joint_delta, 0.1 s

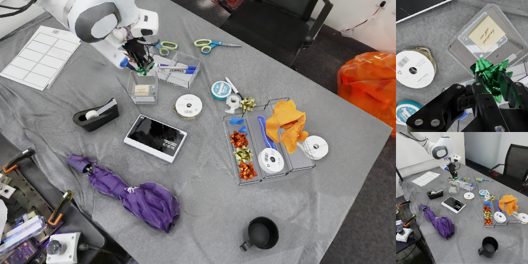R joints 3 27 -5 -111 3 143 0, 647 -12 163, 8 0 -100, 9 100 1, 24. Camera 320 -531 831, 34 29 -89, 65 -76 0

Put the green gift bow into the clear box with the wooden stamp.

R514467494447489530519476
